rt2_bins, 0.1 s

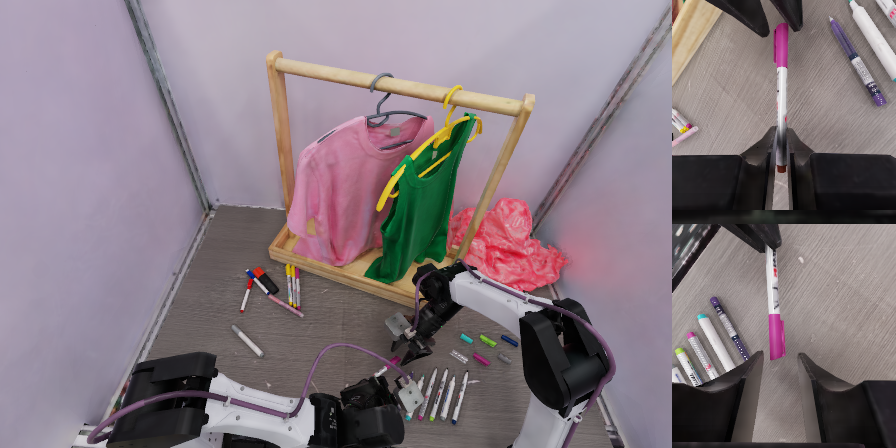R 225 -76 77, -45 62 -64, 81 58 -1, 31. L 150 0 81, 73 -39 -56, -68 -54 -50, 9. Camera -104 59 864, 68 4 -73, 7 -100 1

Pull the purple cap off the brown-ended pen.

0 125 130 128 128 128 131 165 128 128 128 128 128 128 255
